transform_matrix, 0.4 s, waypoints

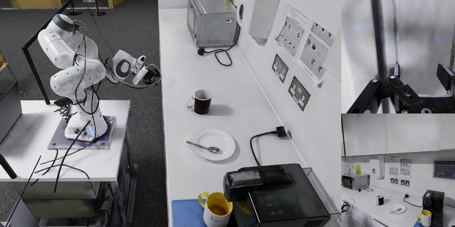R 353 408 -91, 79 1 -62, -62 0 -79, 60. Camera 409 -950 819, 1 75 -66, 100 -1 0
matrix: 0.010 -0.619 0.785 0.353 -1.000 -0.001 0.012 0.408 -0.006 -0.785 -0.619 -0.091; gripper: 0.060

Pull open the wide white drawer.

matrix: 0.040 -0.613 0.789 0.353 -0.999 -0.026 0.031 0.412 0.002 -0.790 -0.614 -0.099
